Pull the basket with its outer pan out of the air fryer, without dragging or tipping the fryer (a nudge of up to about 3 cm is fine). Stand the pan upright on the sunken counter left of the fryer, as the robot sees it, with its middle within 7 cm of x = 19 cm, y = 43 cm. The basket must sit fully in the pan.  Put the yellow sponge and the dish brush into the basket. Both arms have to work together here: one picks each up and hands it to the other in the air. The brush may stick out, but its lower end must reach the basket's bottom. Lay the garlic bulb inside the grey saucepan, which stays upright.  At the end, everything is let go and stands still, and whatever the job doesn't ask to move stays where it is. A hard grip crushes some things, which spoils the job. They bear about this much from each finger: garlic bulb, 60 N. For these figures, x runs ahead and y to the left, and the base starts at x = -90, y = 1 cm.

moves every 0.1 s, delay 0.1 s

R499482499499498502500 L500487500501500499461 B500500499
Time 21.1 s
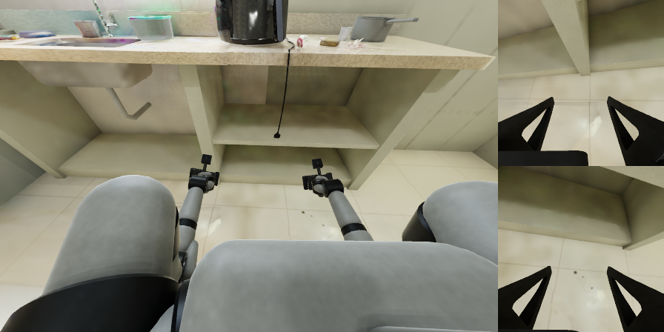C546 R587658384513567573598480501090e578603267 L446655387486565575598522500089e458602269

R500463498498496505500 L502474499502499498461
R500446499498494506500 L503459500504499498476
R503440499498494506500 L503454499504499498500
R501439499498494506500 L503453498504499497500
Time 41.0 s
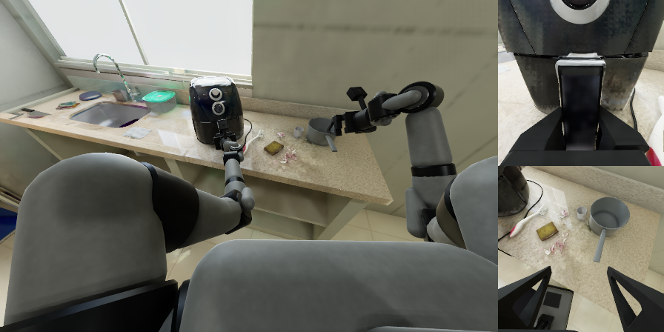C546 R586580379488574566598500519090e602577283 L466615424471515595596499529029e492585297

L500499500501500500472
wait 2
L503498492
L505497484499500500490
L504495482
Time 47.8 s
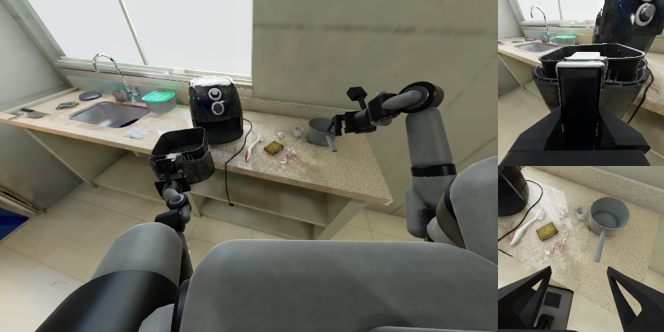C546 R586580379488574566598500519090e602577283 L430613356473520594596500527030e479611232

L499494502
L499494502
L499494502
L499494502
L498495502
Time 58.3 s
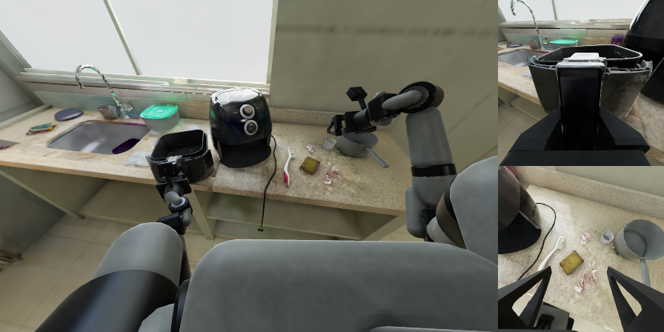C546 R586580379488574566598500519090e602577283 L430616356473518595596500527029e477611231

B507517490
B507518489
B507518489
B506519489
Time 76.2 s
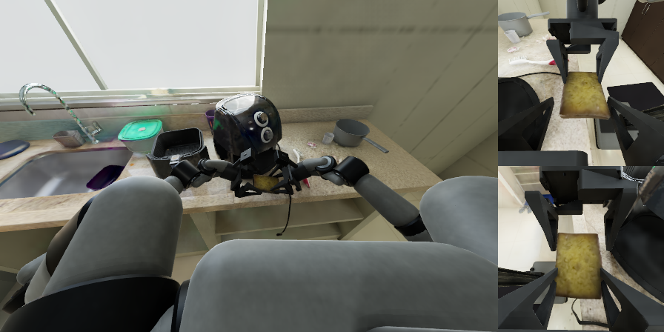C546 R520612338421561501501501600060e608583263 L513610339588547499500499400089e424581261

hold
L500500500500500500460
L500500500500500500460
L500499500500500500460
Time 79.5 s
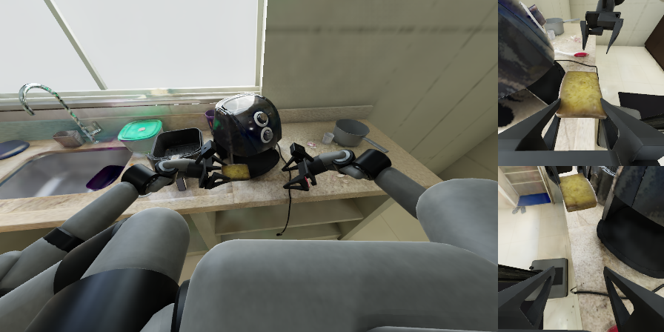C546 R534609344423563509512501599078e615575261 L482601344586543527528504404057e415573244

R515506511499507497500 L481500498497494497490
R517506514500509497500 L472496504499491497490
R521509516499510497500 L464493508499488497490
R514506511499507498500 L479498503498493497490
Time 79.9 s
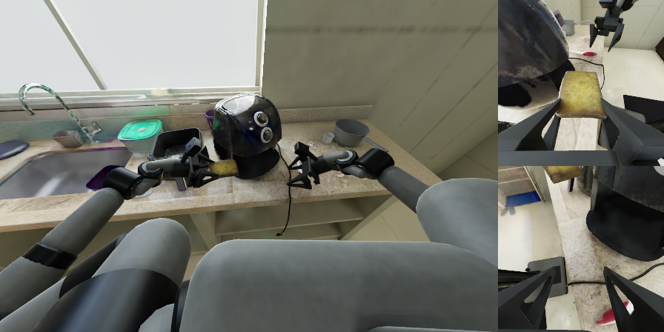C546 R541611349427566516522501598078e616573261 L471599345584541536538503408057e417575238

R517508513499509498500 L483499505497490499490
R524509520499512497500e502494502 L480497509496485501490
R520508515499510498500e503492503 L485497507498489501490e500498495
R519506515499509497500 L489498508498490500490e499497498
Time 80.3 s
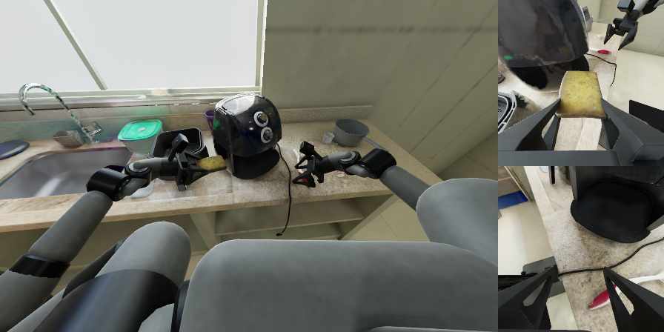C546 R548615354431569524535502594078e616573262 L463598348577543548553500415057e419577235

R524508519499512496500 L483499513496485501490
R519507516500509497500 L487497509497489501490
R514505514500509498500 L490494511499489501490
R518506517500513497500 L484496517497484502490
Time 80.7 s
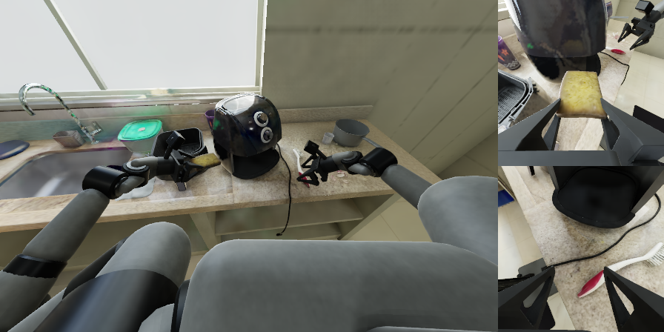C546 R555618359437572531546501589078e616573263 L457599353566547559567499426057e418577236

R517505516500515498500 L480495520496482503490
R510501512501515500500 L481494520497482503490
R505500509501515501500 L482494520497482502490
R500501504500514502500 L482496519497482502490e496494518
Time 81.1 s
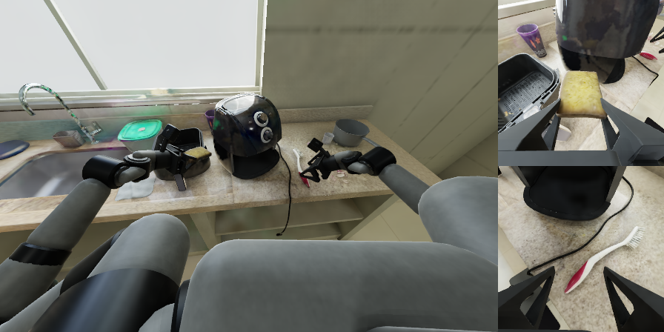C546 R561620365448573544564499577078e613578263 L447598361545554572585499447057e418576241

R500499505501515502500 L480495522497482502490e496492522
R501498506501515501500e489514499 L477498523496482503490
R500499504500513501500e489512500 L477496525495484502490
R501499504500512501500 L476494528495485500490
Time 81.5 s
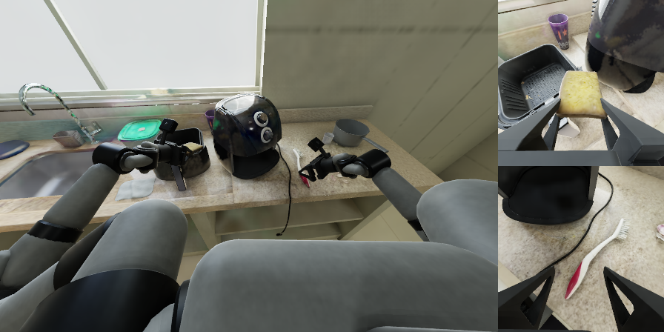C546 R562620367458572555578499562078e608584262 L439598370524559577595500470057e417575251

R498498503501509501500 L480494523496488500490
R500499503501509501500 L482494524497489500490
R502499504501511501500 L481498527495487499490
R501499503500510501500 L482498523496488499490e515505531
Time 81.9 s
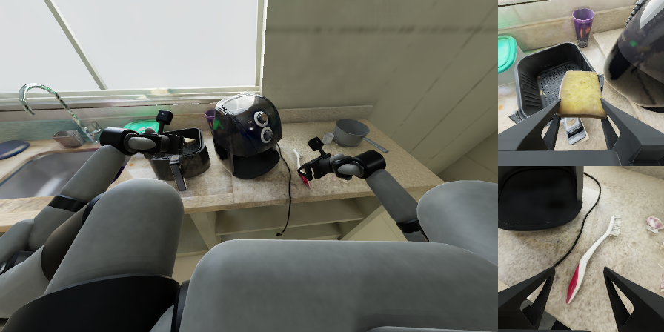C546 R562620369465571561586498551078e603589262 L429599380509565575599499489057e419573263

R499499502500510501500 L483493525497489500490e519507533
R501498504501511501500 L482498527495487500490
R500498503501509501500e488508501 L485500523496489500490
R502498503500511501500e485509502 L488502523496489500490
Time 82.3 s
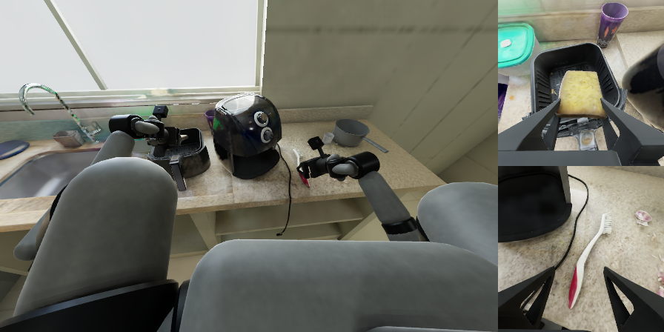C546 R562620370473570566592499539078e596595262 L421599389496570572600499506057e427574276

R503499504500514501500 L485510525494486500490e530501538
R501500505500513502500 L489520523495490499490e530502533
R501502503500512501500 L500526521497496497490
R502502502500510500500 L501522515498499498490
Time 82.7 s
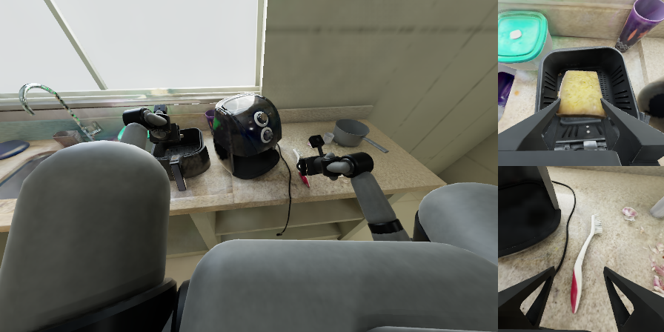C546 R564618372485569571598499522078e588600263 L416607398487575565598500521057e435573288

R501502500500510501500e469513500 L499523511498499499490
R501502499499511500500e464514500 L500525513498499499490e517497516
R498501499499509502500 L502526510497499498490e519498516
R498498495500502501500 L507522509498499497490
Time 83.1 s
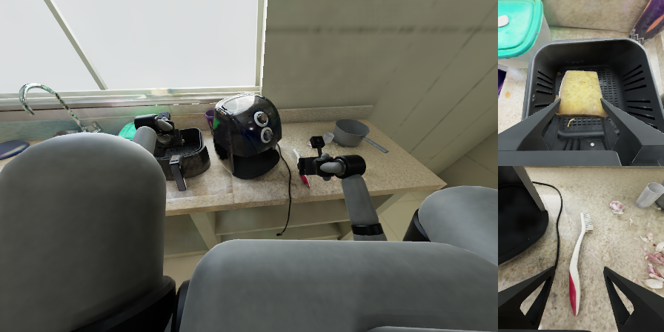C546 R564620372494569572600500509078e579604262 L413618401485578561597500523057e439571293

R501498491499498500500 L504518508
R501501489498497499500e500501493 L502512508500500500490
R501502491498497500500e499501494 L504510506
R500501492498497500500 L504509504
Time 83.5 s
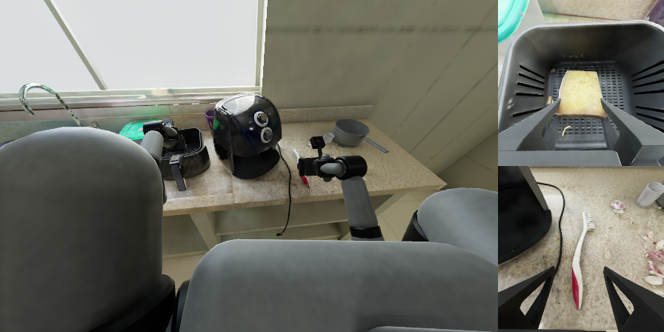C546 R564619369492570571599500512078e578605261 L413624403484579560597500525057e443569297

R500499492499497500500 L504507503
R500499493499497500500 L503507501
R500501493498497500500 L504507501
R500501493498497500500 L503508501e508503503
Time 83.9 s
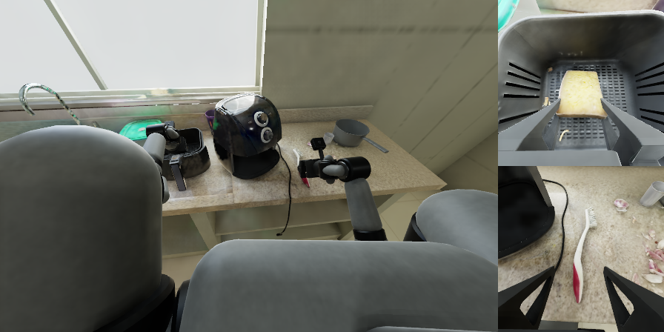C546 R564619367489571570599500516078e579605259 L413627403484578560597500525057e444569298

R501500493 L503510500e508503503
R500500494499498500500 L505507500
R500501496 L504506499
R501500498 L503504499
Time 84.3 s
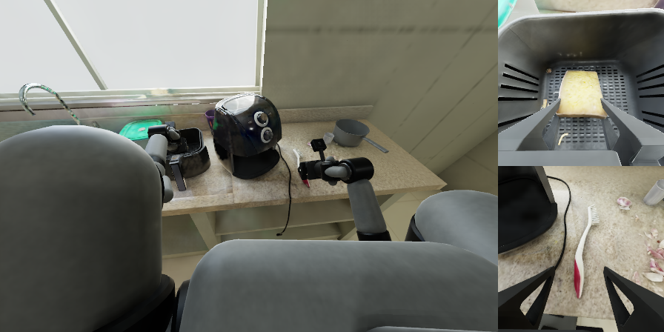C546 R564619365487571569598500519078e581605258 L413628404484578561597500525057e446570298

L503504499
L503503499
L503503499
L502503499
L502503499
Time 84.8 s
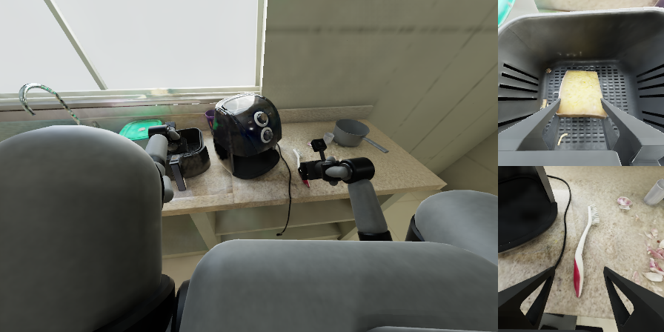C546 R564619365487571569598500519078e581605258 L413628404485578561597500525057e446569299

L502502499
L502502499
L502502499
L501502499
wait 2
L500503501498499499490
L500506502496499499490
L501504500497500499490
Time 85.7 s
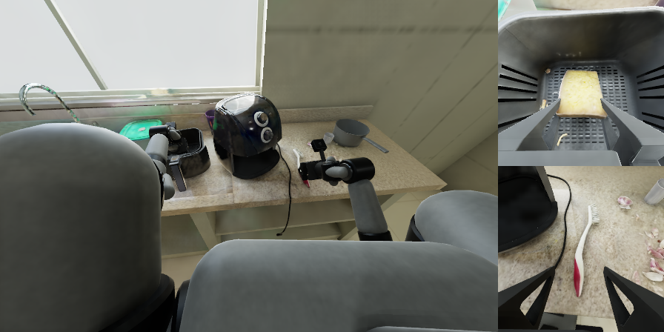C546 R564619365487571569598500519078e581605258 L413629405485579559597500525057e447566301

L501505500497500498490
L500508500496499498490
L503507498496499498490
R500501502 L502508497
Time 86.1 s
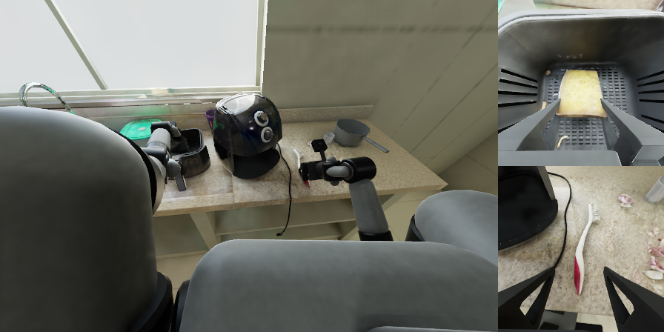C546 R564618364487572568598500519078e581604258 L413627406485581557597500525057e451557306

L502508496
L502508496
L502508496
L502508496
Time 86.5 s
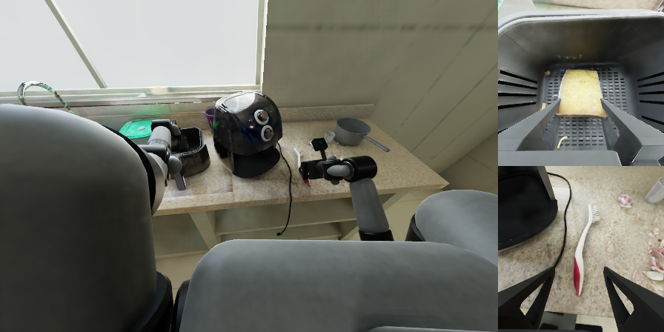C546 R564618364487572568598500519078e581604259 L413627407485581557597500525057e452557307

L502508495
L502508495
L501507495
L501507495
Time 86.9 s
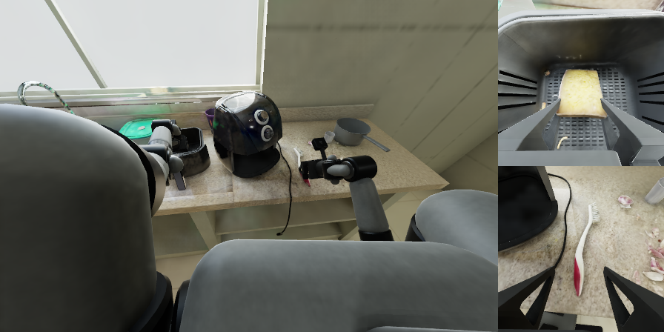C546 R564617364487572568598500519078e581605259 L413627407485581557597500525057e452557307

R499514502500501500468 L501507495498499499524
R498527505500501500468 L501507495498499499524
R499533504499501500483 L501492492500501499520
R500531501 L499468494505502501500
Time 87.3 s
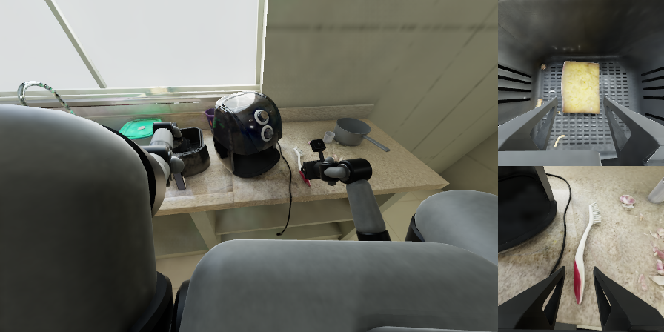C546 R563624366487571569598501518044e581605258 L418631405489583555597497524079e449560304

R501517501 L490467493504501503500e465527469
R500515501 L488468488503501504500e476522474
R500517502 L495470488503502502500
R500520501 L499468491504503502500
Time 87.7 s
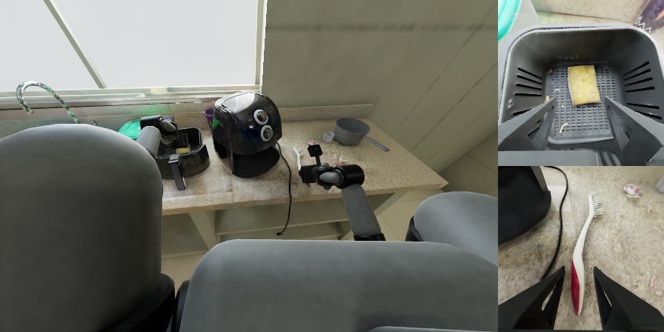C546 R563629368487571569598501517046e580605257 L417618401490580560598497520079e439568295

R501513500 L496462492506502503500
R500507499 L494459490506501503500e493515485
R499504499 L497461491506502503500e498515488
R499504499 L501470483505507502500
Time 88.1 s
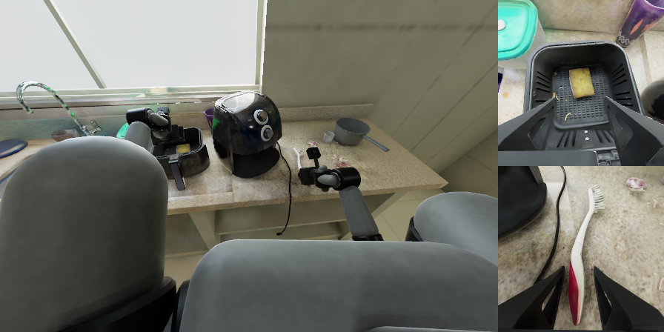C546 R563631368488571569599501517046e580605257 L415603397489575565598498518079e434573287

R499505498 L507476477505512501500
R500505498e496503499 L498481479504508501500
R500504499e495503499 L496485481504507502500
R499503499 L503487481504509501500
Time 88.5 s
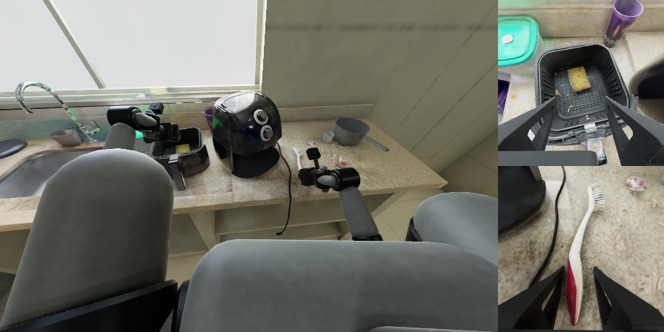C546 R564632368488571569598499517046e580605256 L418597389500572570600497504079e429576278

R498501500 L504490482503508502500
L499490486503506502500
L502491493503505501500
L500490495503504502500
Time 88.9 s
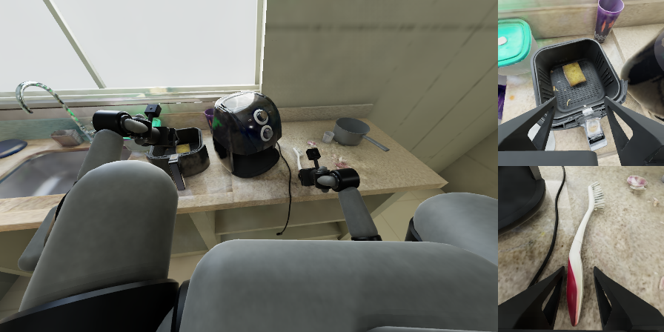C546 R563632368488571569598500518046e580606256 L419597382506571570600497495079e425577271

L502489495503504501500
L501488496504503501500
L502490496504503501500
L503491496503504501500
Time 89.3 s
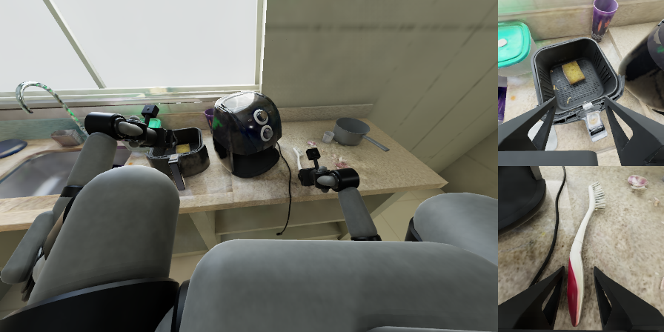C546 R563632368488571569598500518046e579606256 L419595379509569571600497491079e423577267

L502490496503504502500
L501489498503503502500
L502491501503502501500
L502492502
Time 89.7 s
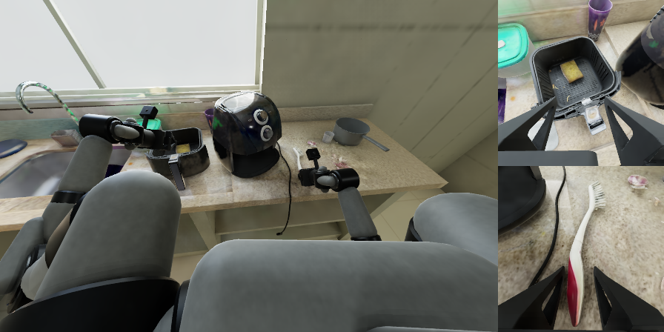C546 R563632368488572569598500518046e579606256 L419595377511569572599497488079e422577264

L502491503
L502490503
L502490504
L502490504
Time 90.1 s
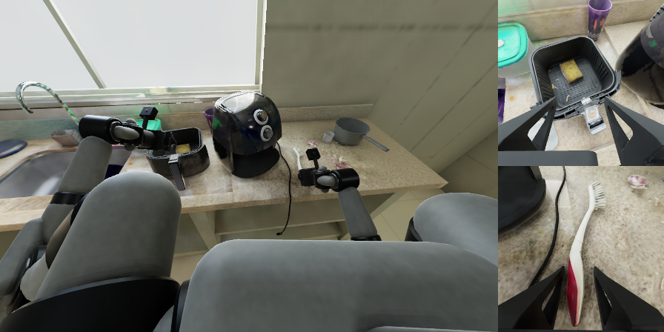C546 R563632368488572569598500518046e579606256 L420595377511569572599497487079e422577264

L500493502
L500496501
L500498501
hold
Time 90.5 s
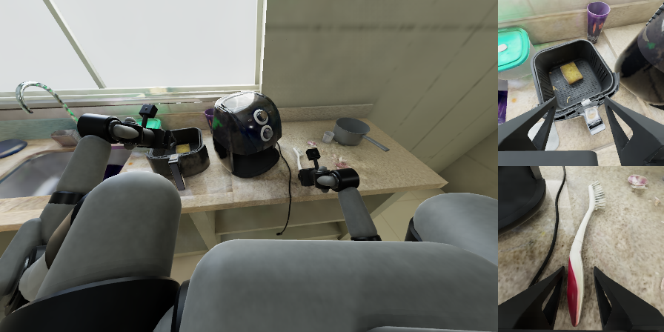C546 R563632368488572569598500518046e579606256 L420593377511568573599498487079e422576264

hold
R500500500500501500460 L502500499501503500500
R500500500500501500460 L504501497502507500500
R500500500500500500470 L505503495503510499500
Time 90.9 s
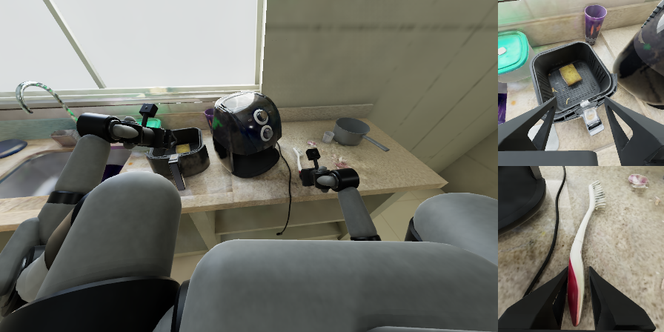C546 R563632368487572569598501517022e579606256 L421591378515565574598498481079e420576262

R501501500500500499480 L505508492502511499500
R501500500500500499480 L505509491503511499500
R500500500500500500480 L505507492503511499500
L504508492503511499500
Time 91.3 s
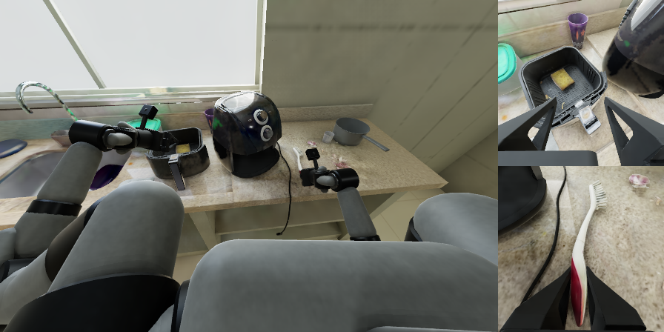C546 R563632368487572569598501518022e579606256 L424592375530560574594497465079e418574257

L504508492503511499500
R507487500502500500490 L503508492503511499500
R513473499503500500490 L503509492503511499500
R511478500 L498508494501506500500
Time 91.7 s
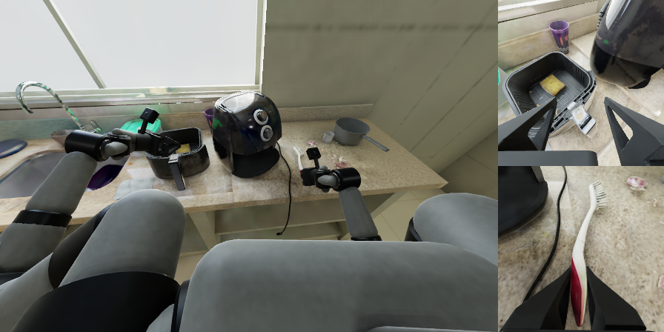C546 R565627367488571570599500517022e581605255 L428593373545554571586497448079e417573252

R506487496504493501490 L501507494501506500500
R505490490505486503490 L505505493503509499500
R514490485506483502490 L507506492504511499500
R512492481506482502490e542480471 L508509491503511499500
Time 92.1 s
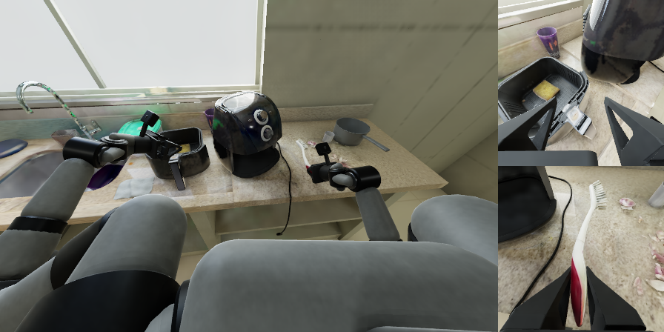C546 R569620365475564572595501532022e590602250 L432593370555550567578499437079e416573250

R509494478505482502490e537479469 L513508489502511499500
R508496477505481502490 L517508488501511499500
R505497476505481503490 L524508487500511499500
R503499474504482502490 L531506486500512499500
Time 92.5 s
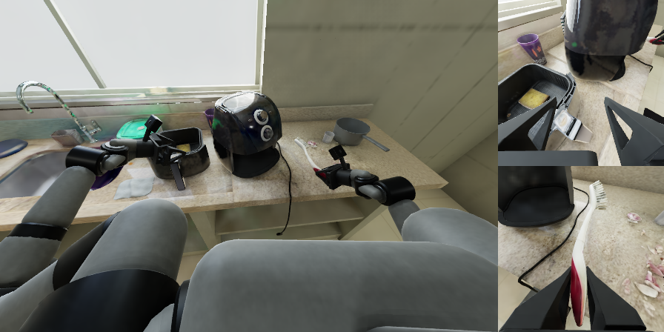C546 R573616357455556569584500555022e601595239 L439594366566547559567500426079e417574248

R499502482502489502490 L522505490500508500500
R498502481502489503490 L520506490500506500500
R497499475503484505490e507489479 L527506488500508499500
R502502480501490503490e508490485 L522505490500507499500
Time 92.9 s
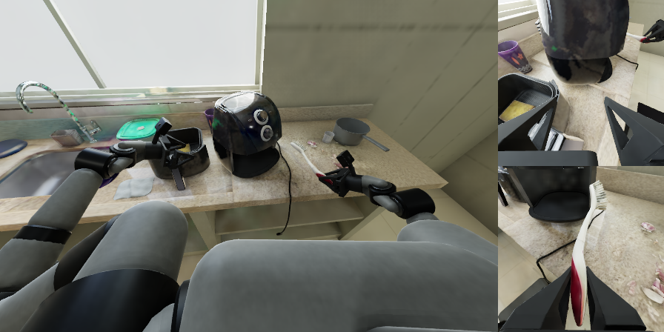C546 R572614348439550562571499570022e604592230 L450594362573545551557500418079e417575247

R498506477500489503490 L521506490500507499500
R493503472502484505490 L528505488500508499500
R498503480502490503490 L523506489499507500500
R492504482501490503490 L522505489500507500500
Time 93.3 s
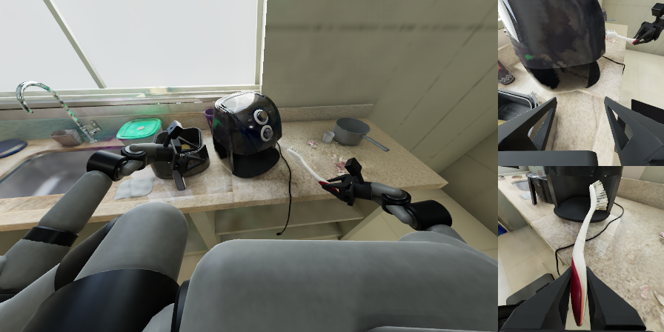C546 R571616340428546552559501580022e605589225 L460595358579544543548499412079e417575246

R486499481503485504490 L527505488501509500500
R492499487502489503490 L523505489500508499500
R490500492500488500490 L520504490500508500500
R482498492500484498490 L524503489500510500500
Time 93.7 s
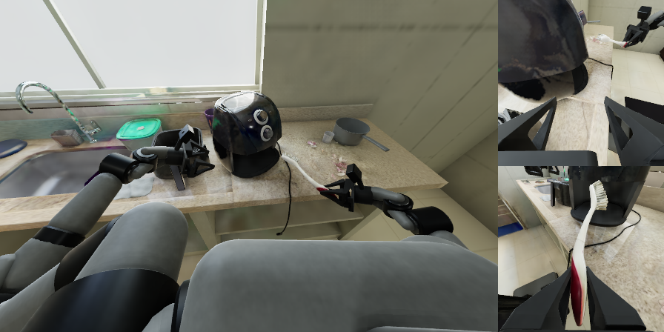C546 R566615334419542540545501590022e607587225 L469596354584543534538500408079e417575247

R476495497500481496490 L532502484500511499500
R475494502500482495490 L531499484501509500500
R485495503500488496490 L519500489501505501500
R484494506501488495490 L519501488500507500500
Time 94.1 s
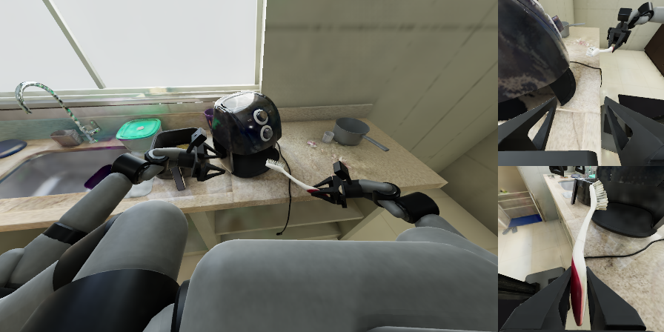C546 R556613333414546521523500597022e613582235 L482595347588541523525500403079e417575248

R475495508500484495490 L524501485500510500500
R469490511500480494490 L527502486500509500500
R474487515502482493490 L520502493501505501500
R487489512502489495490 L510503498
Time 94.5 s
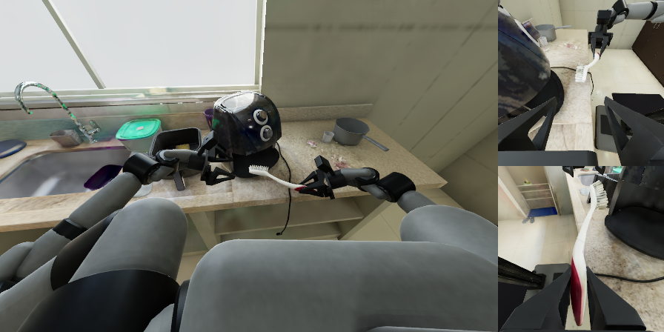C546 R543612335415552498499502600022e617577249 L491596342591541512514499401079e416574250

R490491510502492497490 L511505502e498495507
R486496508500491497490 L514508504e499496509
R488496505499493498490e496497519 L509506502
R498494507e500495510 L507504504
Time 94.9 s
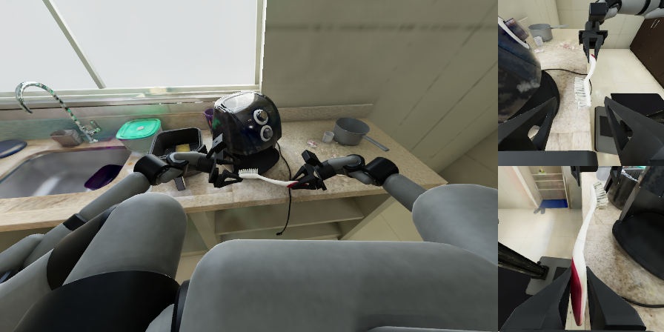C546 R538610337418555488487501599022e616574259 L496598342591541512513499401079e416573253

R503498504 L509507504
R502501501 L511507504
R501502500 L505505505
R501502500 L503504505e499496506
